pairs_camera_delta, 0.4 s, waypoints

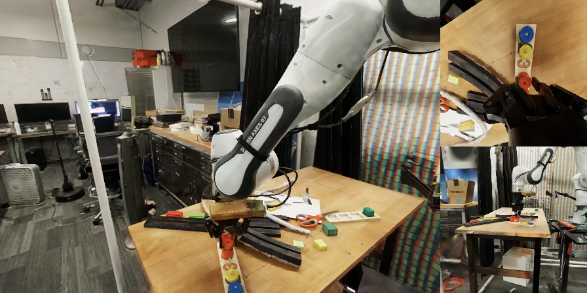R 24 292 648, 3 97 24, -99 6 -13, 38. Camera 508, -2 -97 -24

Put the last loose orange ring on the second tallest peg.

position x=-2 y=+6 z=+1 rotation rx=+0.3 ry=+0.6 rz=+0.4 grip=-38
